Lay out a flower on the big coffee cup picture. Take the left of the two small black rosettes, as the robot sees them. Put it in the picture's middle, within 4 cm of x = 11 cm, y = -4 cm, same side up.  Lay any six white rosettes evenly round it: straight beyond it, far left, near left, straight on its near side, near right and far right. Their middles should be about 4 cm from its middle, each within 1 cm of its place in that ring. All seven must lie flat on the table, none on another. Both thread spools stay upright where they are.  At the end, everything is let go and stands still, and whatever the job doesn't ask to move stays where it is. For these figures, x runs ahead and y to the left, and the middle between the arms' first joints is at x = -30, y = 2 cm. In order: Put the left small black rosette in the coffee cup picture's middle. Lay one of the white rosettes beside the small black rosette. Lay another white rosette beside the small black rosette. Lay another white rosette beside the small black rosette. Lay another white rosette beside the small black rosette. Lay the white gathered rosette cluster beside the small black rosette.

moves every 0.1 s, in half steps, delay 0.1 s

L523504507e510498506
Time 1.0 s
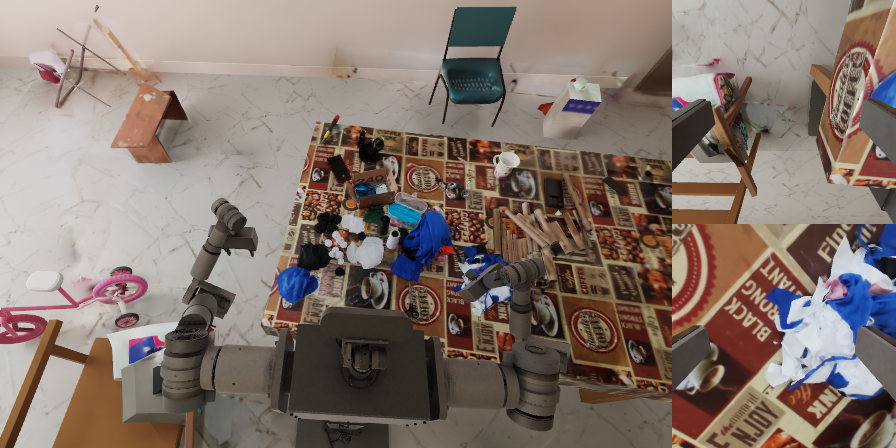C560 R626808362502596528580482558080e655797304 L415805390498600497600502496080e391782343

L588512524496502494500e545492527
L661516539493504491500e585480551
L723514541493506491500e618464564
L760506531496506494500e643446568
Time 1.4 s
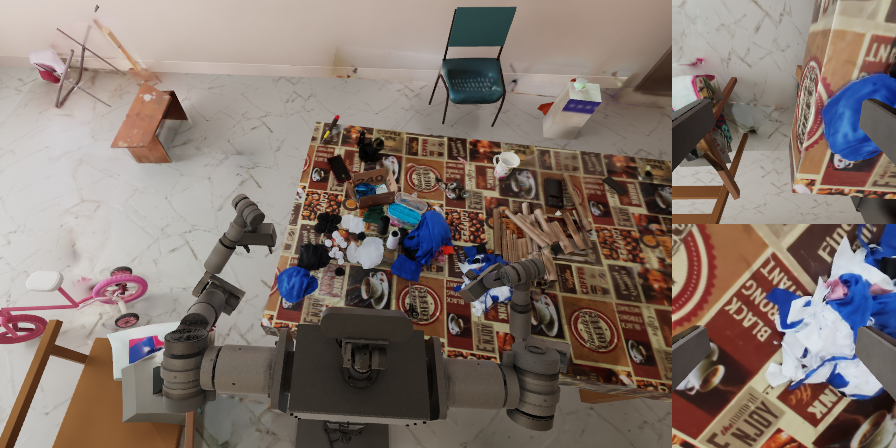C560 R626808362502596528580482558080e655797304 L438809396503600495600497497080e401780348

L767498514500506500500e654432562
L750490498505504504500e652420551
L711484488510502508500e638420534
L656484485510502506500e610432518
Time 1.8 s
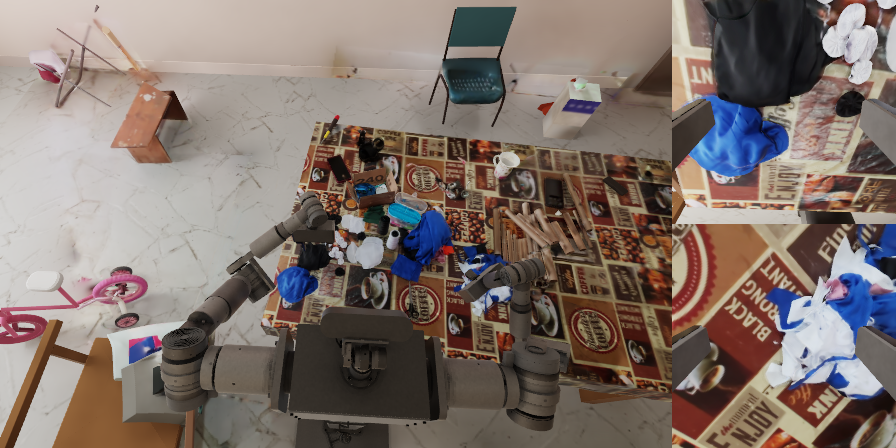C560 R626808362502596528580482558080e655797304 L490810399503600496600497497080e428767360

L592486488507502505500e566456508
L536490496e529478503
L510494498
L503498497
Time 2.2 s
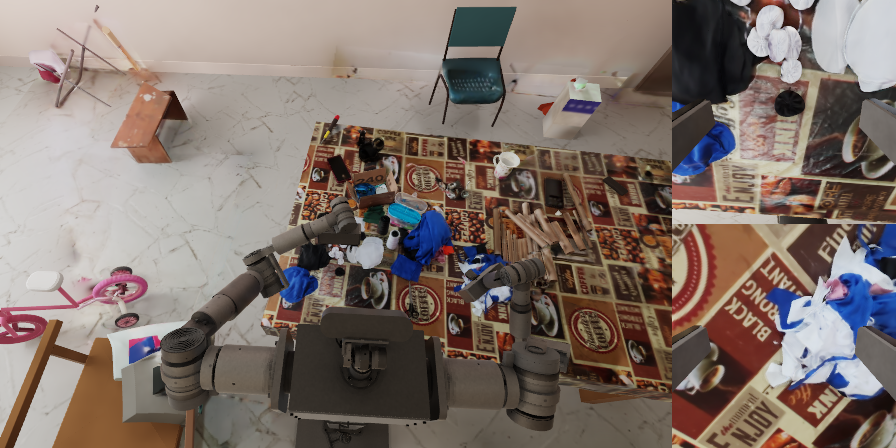C560 R626808362502596528580482558080e655797304 L507808397501600499600499497080e442760361

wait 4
L502532490500496500500e502528486
L504604465500482500500e506590450
L506654433498472499500e509630415
L508630430496478498500e507608421
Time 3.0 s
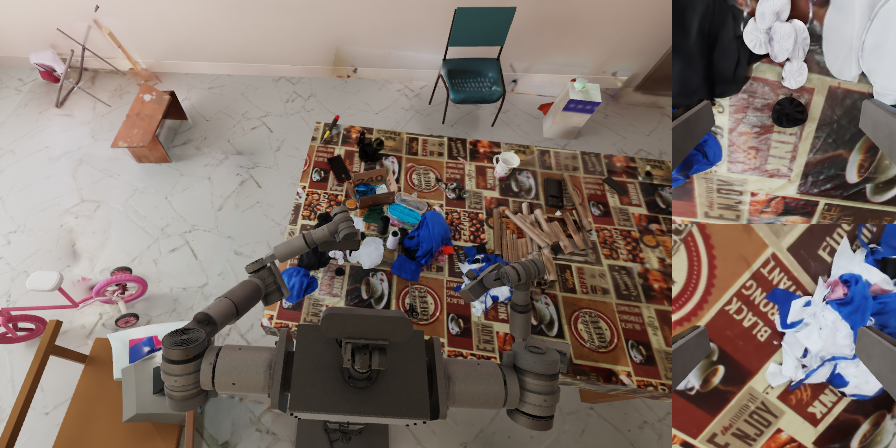C560 R626808362502596528580482558080e655797304 L507821394500600502600500507080e442768357

L505562457496492500500e504548460
L502514486
hold
hold
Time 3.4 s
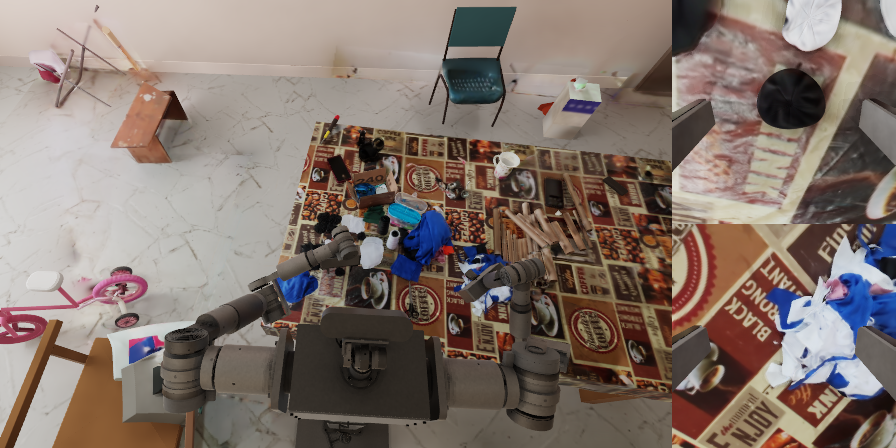C560 R626808362502596528580482558080e655797304 L508834387500600499599500513080e443780348

hold
L502502501500500500473
L502502501500500500473
L502504501500500500491
L502506501
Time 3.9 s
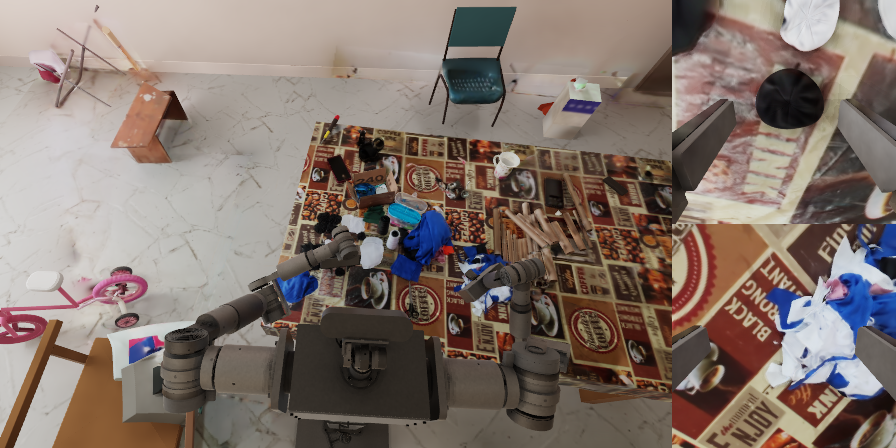C560 R626808362502596528580482558080e655797304 L508834387500600500599500513055e443780348

L503504499
L503504499
L502506501
L502504501
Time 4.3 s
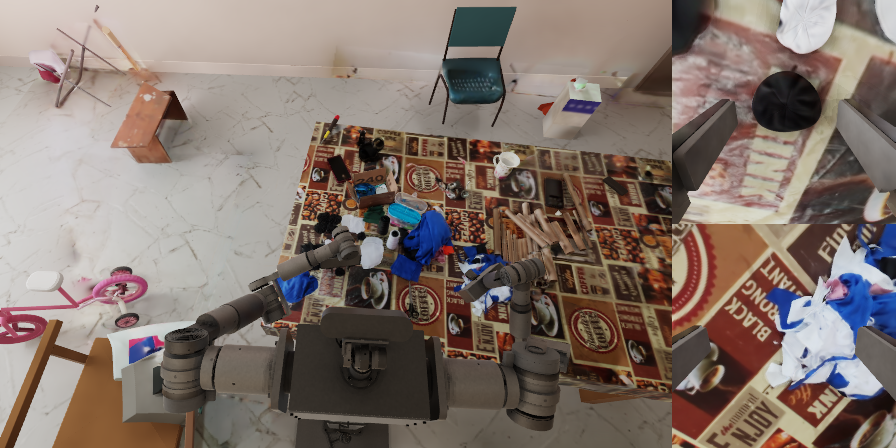C560 R626808362502596528580482558080e655797304 L508834387500600500599500513055e443780348

L500504500
L500504500
L500506500
L500506500
L498506499
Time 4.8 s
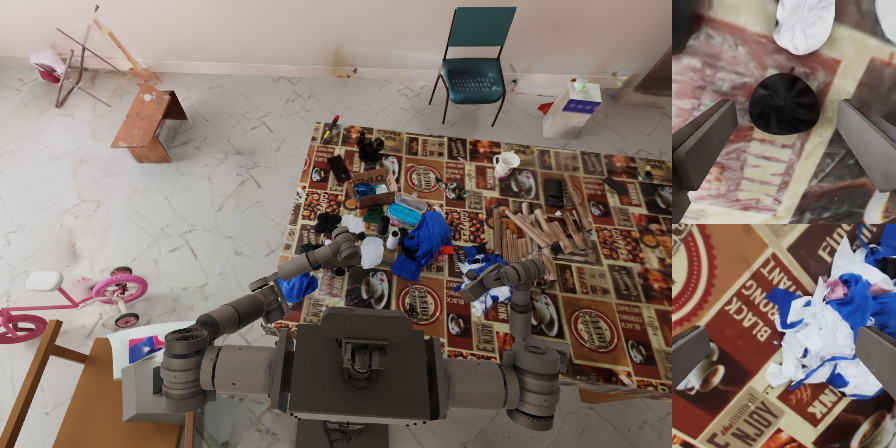C560 R626808362502596528580482558080e655797304 L509835387500600500599500514055e443781347

L498506499
L500506500
L500506500
L500504500
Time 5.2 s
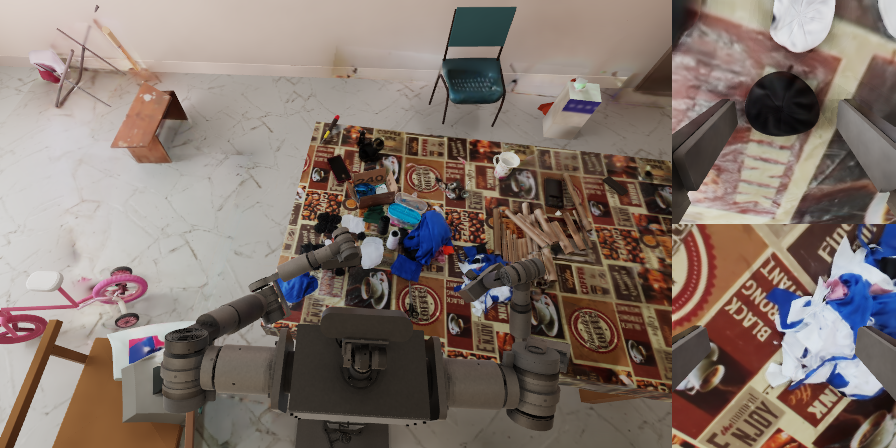C560 R626808362502596528580482558080e655797304 L509836387501600500599499513055e443781347

hold
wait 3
L500504500
L500506500
L501504498
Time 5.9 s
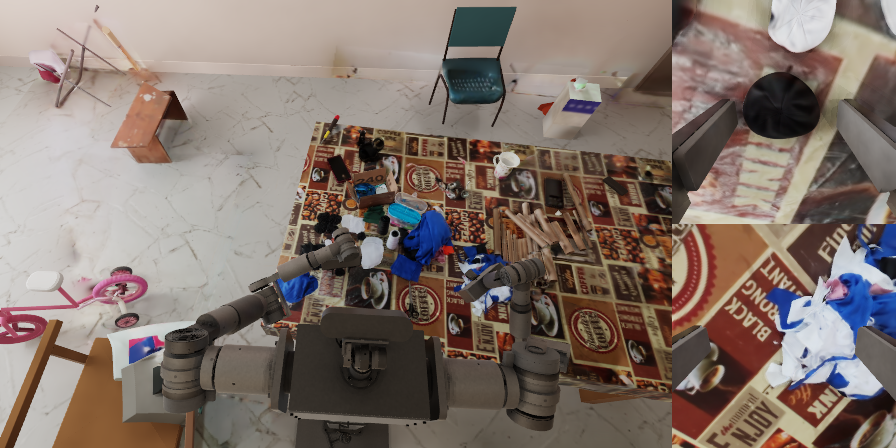C560 R626808362502596528580482558080e655797304 L509836387501600500599499513055e443781347

L498504499
L500506500
L500506500
L500504500
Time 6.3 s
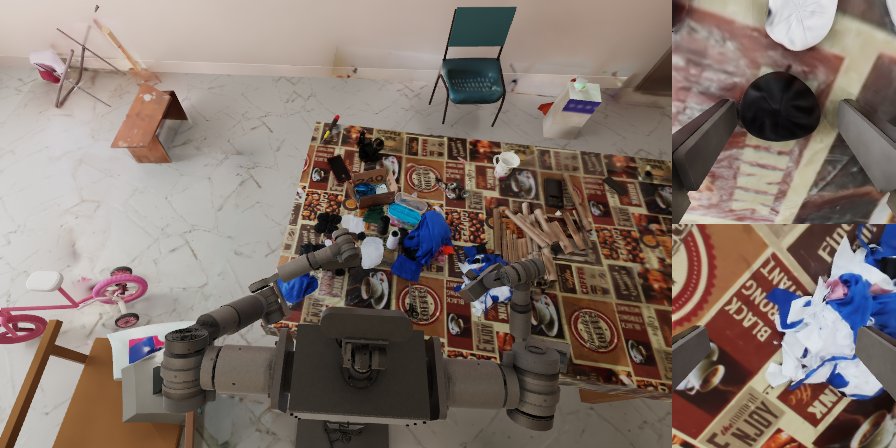C560 R626808362502596528580482558080e655797304 L509837387501600500599499513055e443781347

L500500500
hold
L500498500
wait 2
L500500500500500500477
L500500500500500500477
L500498500500500500491
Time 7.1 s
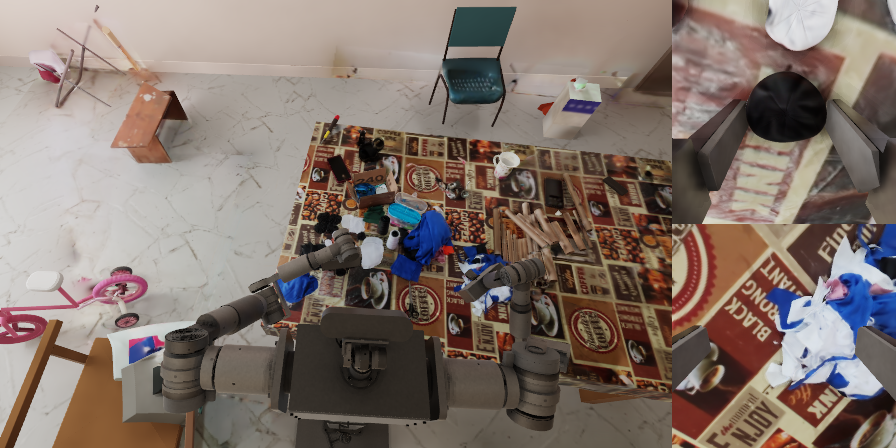C560 R626808362502596528580482558080e655797304 L509837387501600500599499513041e443781347

L500498500500500500492
L500500500500500500492
L502488501
L504476502
L506462502
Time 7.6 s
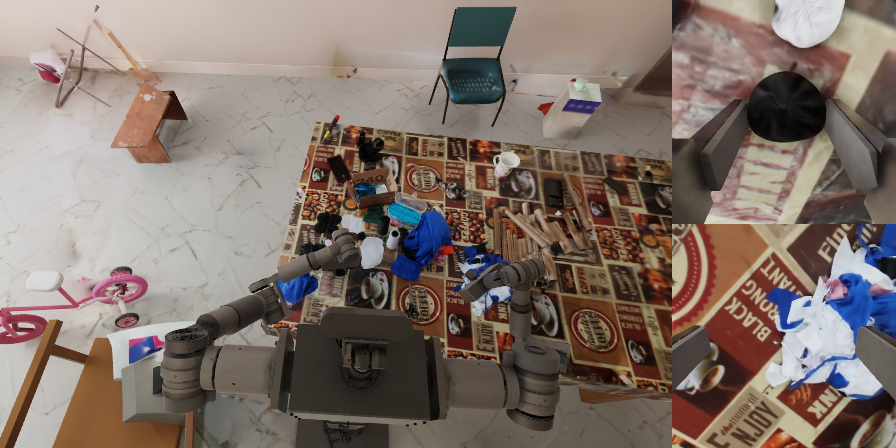C560 R626808362502596528580482558080e655797304 L508837386500600500599500513041e443781347

L504452502
L506468500
L504490502
hold
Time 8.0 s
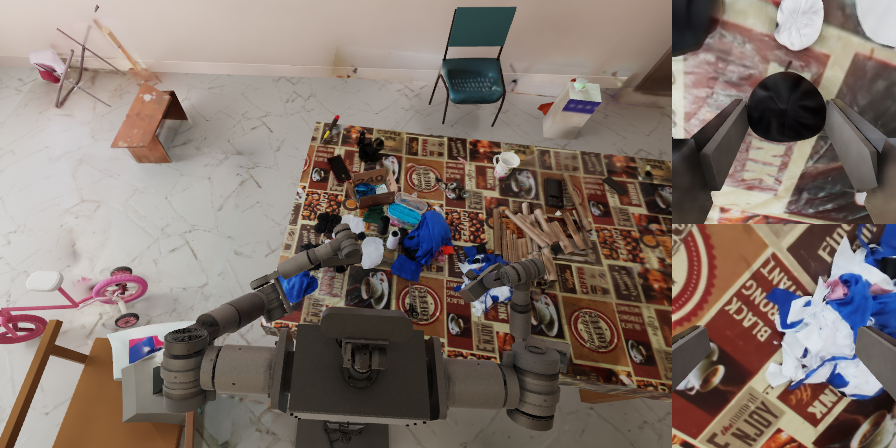C560 R626808362502596528580482558080e655797304 L509830387500600500599500513041e445779348

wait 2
L514500493500496500490e506498500
L546504474499490497490e520492498
L578506452498484495490e536488498
L590506440498480495490e544484494
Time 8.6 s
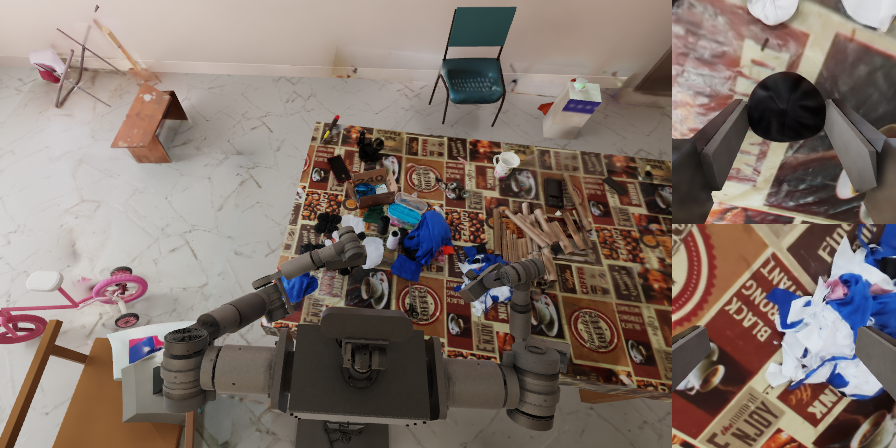C560 R626808362502596528580482558080e655797304 L516831383502600499598499520040e447778348

L580504442500482496490e541484495
L551502461499490497490e528488496
L520500484e513494499
L505500498
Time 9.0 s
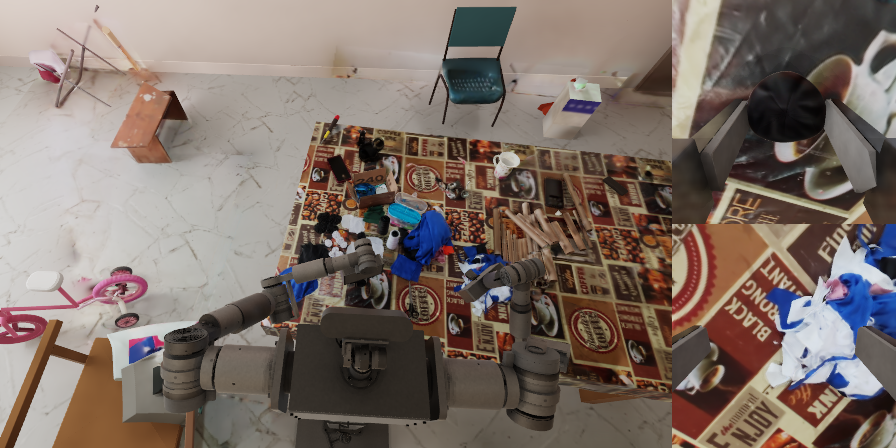C560 R626808362502596528580482558080e655797304 L529832373505600498595496531040e454775347

hold
hold
hold
L498512499
L499524497502502501490
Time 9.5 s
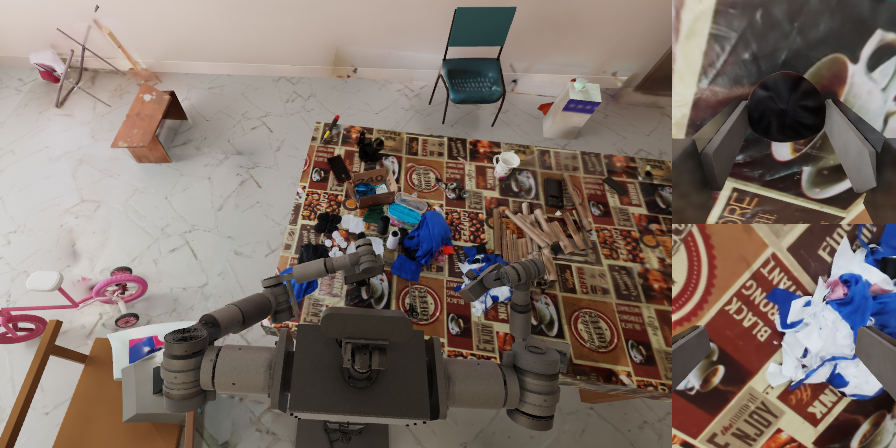C560 R626808362502596528580482558080e655797304 L530832373505600498595496531040e454775347

L499518497
L499514497e511518479
L500516500e515522474
L503516493
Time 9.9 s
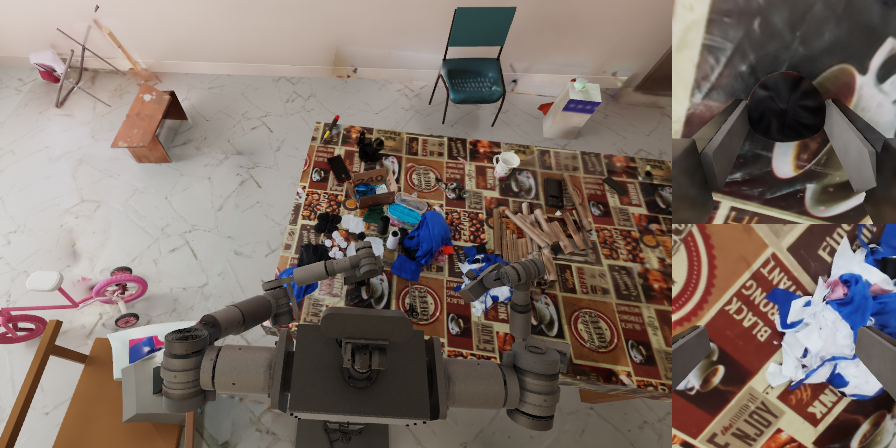C560 R626808362502596528580482558080e655797304 L529836373504600500595496530040e455778345

L502510494
L501504498499500502514
L500500500500500500507
hold
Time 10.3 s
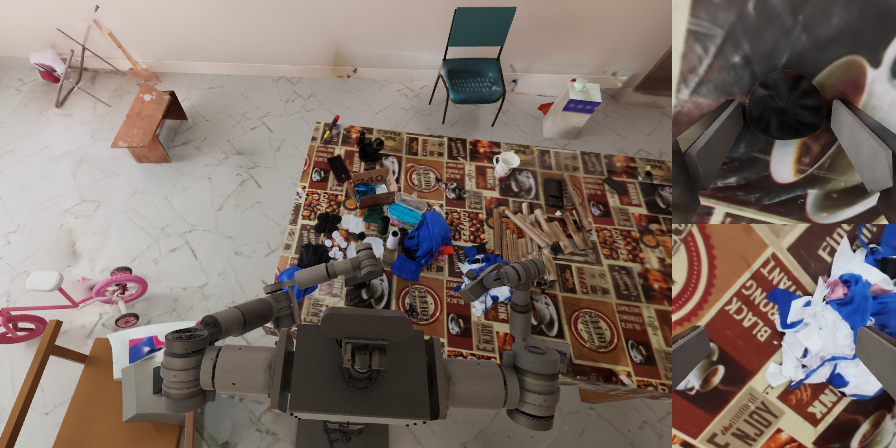C560 R626808362502596528580482558080e655797304 L530837373504600499595497530049e456779344

hold
hold
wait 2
L499486502
L501470503
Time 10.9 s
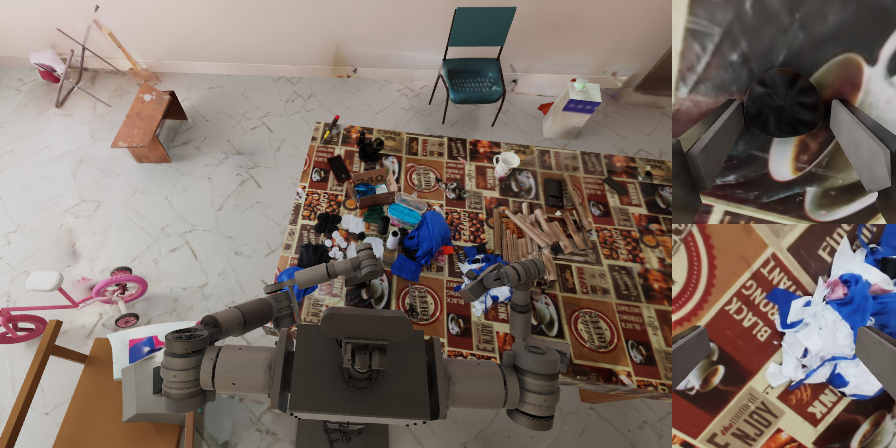C560 R626808362502596528580482558080e655797304 L530836373504600499595496530048e456778344

L501448503500500500504e511482511
L502430501
L504456502
L502488505
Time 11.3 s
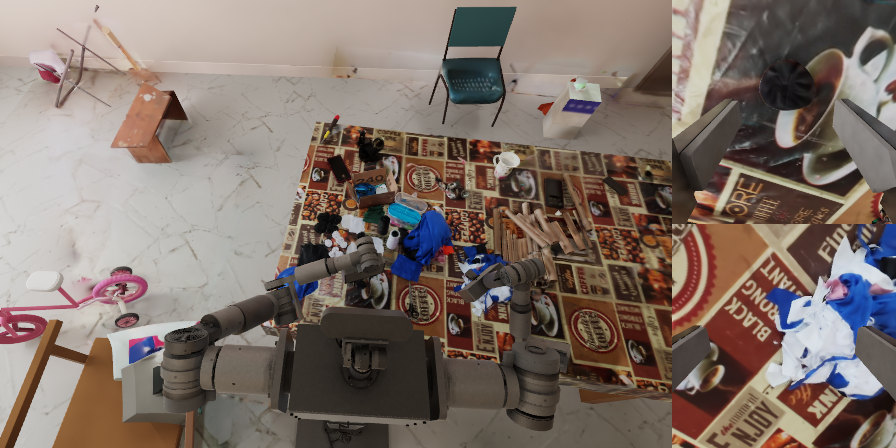C560 R626808362502596528580482558080e655797304 L530826373504600499595497530051e457775346

hold
hold
L476510531499500502500e485496511
L422530600500500504500e449486535
L373536649503496508500e423478550
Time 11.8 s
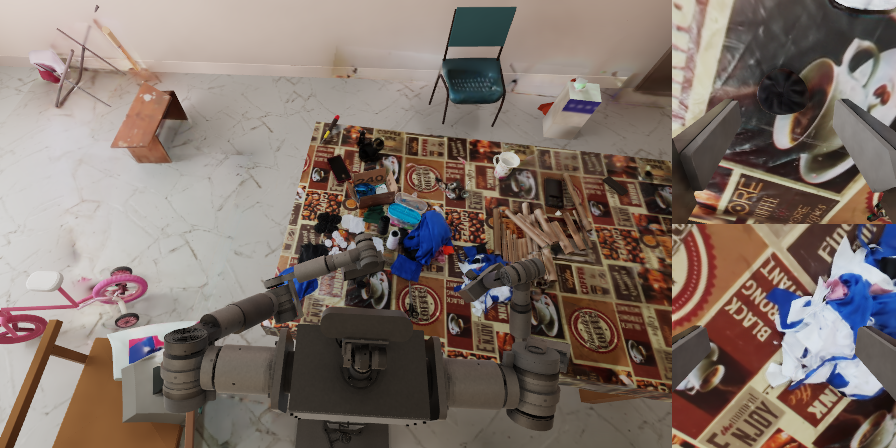C560 R626808362502596528580482558080e655797304 L527827378504600498596497528051e455774348

L382524626503494508500e433478541
L443508559e469488517
L485500515
hold
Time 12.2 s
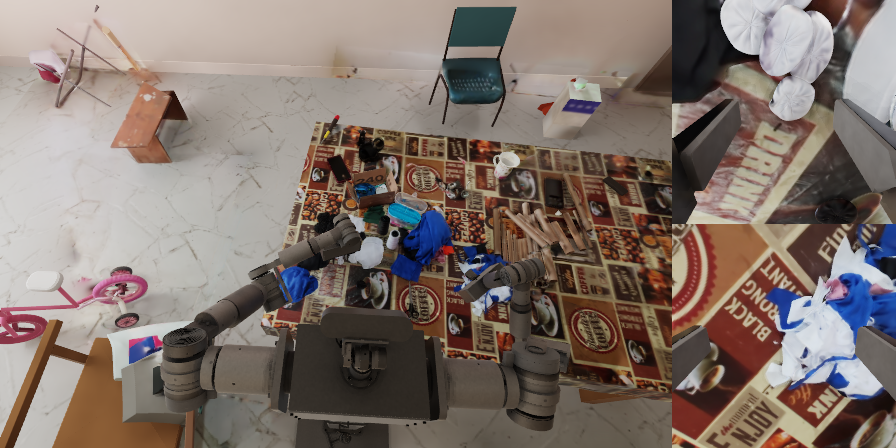C560 R626808362502596528580482558080e655797304 L508832398500600499595501531051e444771354

hold
hold
L503512499500500500485
L504524500501498498485
L503522499498498499495
